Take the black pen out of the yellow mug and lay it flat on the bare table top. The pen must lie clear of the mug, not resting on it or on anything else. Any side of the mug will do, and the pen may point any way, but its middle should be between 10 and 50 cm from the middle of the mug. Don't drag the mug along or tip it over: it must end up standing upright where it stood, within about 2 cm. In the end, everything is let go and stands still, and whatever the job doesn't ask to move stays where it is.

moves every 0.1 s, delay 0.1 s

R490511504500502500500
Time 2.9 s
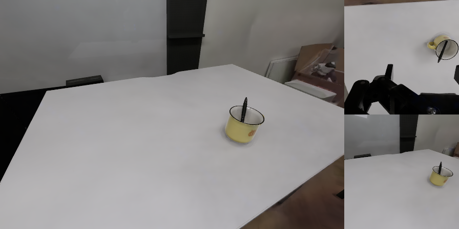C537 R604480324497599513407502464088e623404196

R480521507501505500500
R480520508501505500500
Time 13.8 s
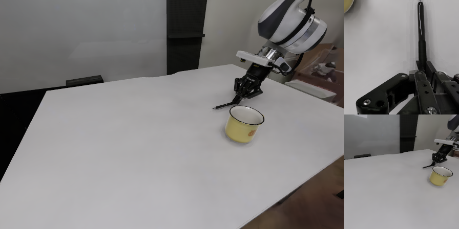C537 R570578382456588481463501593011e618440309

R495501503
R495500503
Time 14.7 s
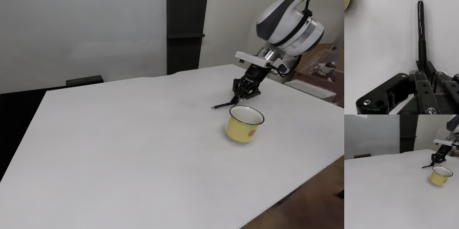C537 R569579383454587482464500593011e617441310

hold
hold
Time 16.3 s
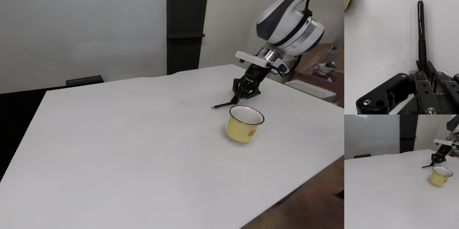C537 R569579383454587482463500593011e617441310

R500499499500500500516
R500499499500500500507
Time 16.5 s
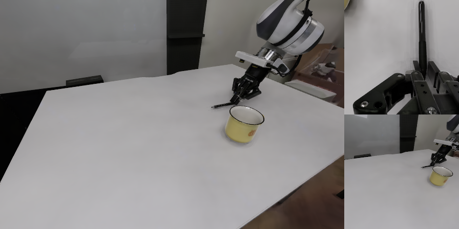C537 R569579383454587482463500593023e617441310

hold
hold
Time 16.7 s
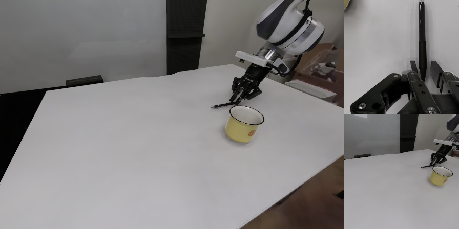C537 R569578383454587482463500593026e617441309

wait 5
R501492499500500500510
R501484499500500500510
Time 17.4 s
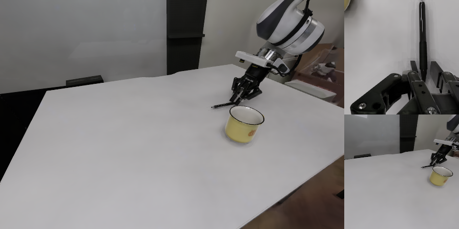C537 R569578383454587482463500593027e617441309

R502472500500500500526
R503462500500500500518
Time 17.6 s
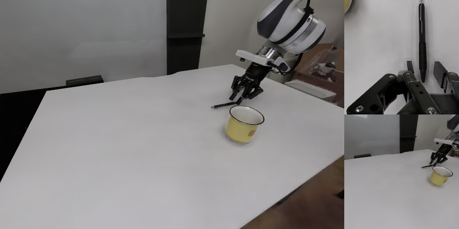C537 R569576383454587482463500593038e617439308

R505454501500500500537
R507450501499500500527
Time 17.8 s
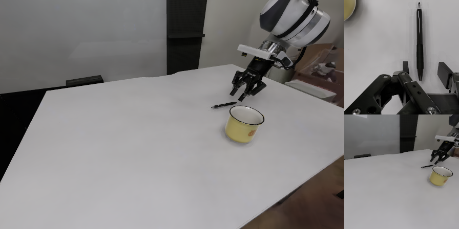C537 R570571384454587482463500593052e617436307

R507454500499500500531
R506460500499501499522
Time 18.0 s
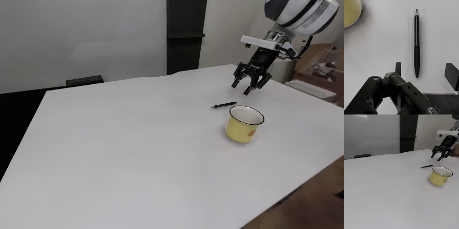C537 R571563385454587481462500593071e617432305

R504476499499502499512
R501489498
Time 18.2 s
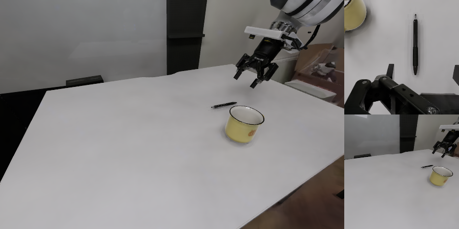C537 R572557385454587481462500592087e617428303

R499498497
R499502498
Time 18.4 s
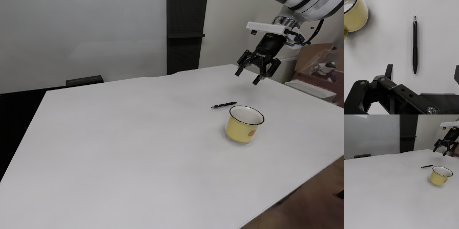C537 R572555385454587481462500592088e617427301

R499502500
R499501502
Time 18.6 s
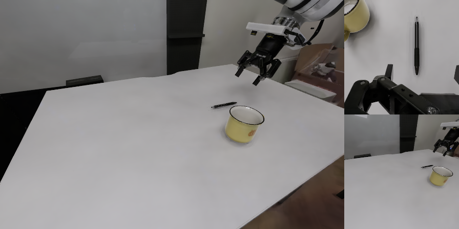C537 R572555384454587481462501593088e617427301

R499500503
R499500503
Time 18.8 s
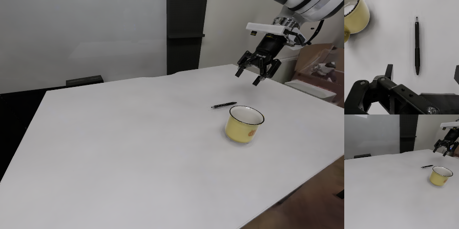C537 R572555384454587481463501593088e617427301

R500500503
R500501503
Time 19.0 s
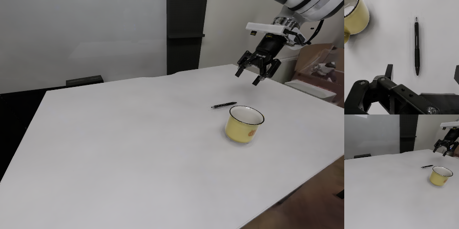C537 R572555384454587481464501593088e617426301

R500501502
R500501502
R500501502
R501502502
R501502502
R501502501
